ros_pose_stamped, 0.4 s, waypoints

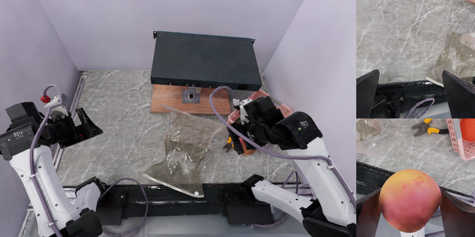R 140 -248 251, 42 7 -90, 35 -93 9, 76. L 175 304 260, 64 -27 -72, 11 -90 43, 88. Camera -122 9 855, 52 -3 -86, -2 -100 2
right_pose: {position: {x: 0.1404, y: -0.2485, z: 0.2514}, orientation: {x: 0.958, y: 0.183, z: 0.221, w: 0.004}}
right_gripper: {position: 0.0756}
left_pose: {position: {x: 0.1747, y: 0.3042, z: 0.2599}, orientation: {x: 0.919, y: 0.125, z: 0.322, w: 0.190}}
left_gripper: {position: 0.0879}

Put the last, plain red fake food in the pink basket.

right_pose: {position: {x: 0.2314, y: -0.3549, z: 0.2440}, orientation: {x: 0.935, y: 0.114, z: 0.310, w: -0.126}}
right_gripper: {position: 0.0354}
left_pose: {position: {x: 0.1748, y: 0.3042, z: 0.2598}, orientation: {x: 0.919, y: 0.125, z: 0.322, w: 0.190}}
left_gripper: {position: 0.0882}
